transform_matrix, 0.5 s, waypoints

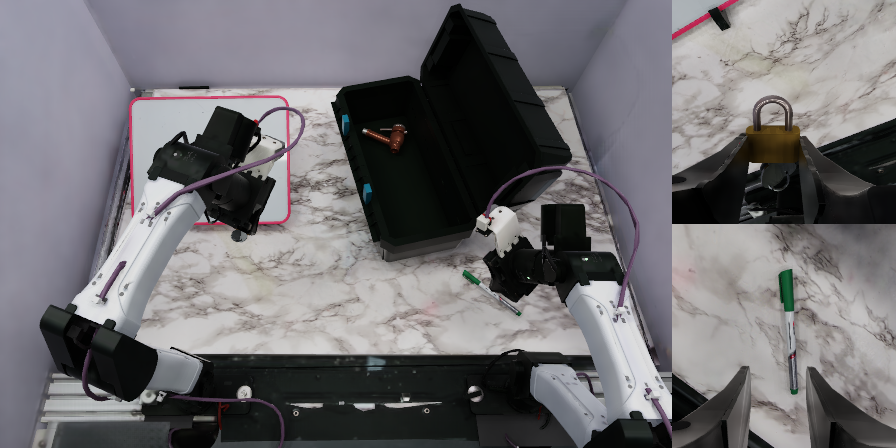R 194 -266 109, 43 36 -83, 69 -72 5, 37. L 257 204 220, 35 -17 -92, -44 -90 0, 35. Camera -157 43 956, 48 0 -88, 0 -100 0
right matrix: 0.581 0.692 0.429 0.194 0.595 -0.720 0.357 -0.266 0.556 0.047 -0.830 0.109; gripper: 0.037
left matrix: 0.827 -0.441 0.348 0.257 -0.408 -0.897 -0.167 0.204 0.386 -0.004 -0.923 0.220; gripper: 0.035

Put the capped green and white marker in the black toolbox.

right matrix: 0.580 0.718 0.385 0.197 0.597 -0.696 0.399 -0.270 0.554 -0.001 -0.832 0.074
left matrix: 0.829 -0.441 0.345 0.257 -0.406 -0.897 -0.172 0.204 0.385 0.002 -0.923 0.220; gripper: 0.000
